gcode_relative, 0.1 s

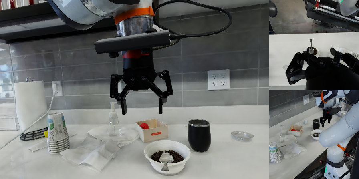R 300 -162 223, 1 -2 -100, -24 97 -2, 84. Camera -16 -311 322, 88 46 -10, 46 -89 -7

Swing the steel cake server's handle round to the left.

G91 G1 X0.8 Y-3.4 Z-4.9
